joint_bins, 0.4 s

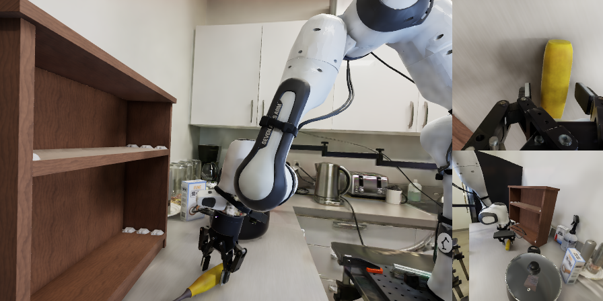R joints 6 32 -2 -134 22 176 -80, 542 13 24, 20 4 -98, -87 46 -16, 59. Camera 424 530 354, 19 -98 -4, -98 -20 5

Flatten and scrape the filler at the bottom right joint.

128 128 128 128 128 128 128 169
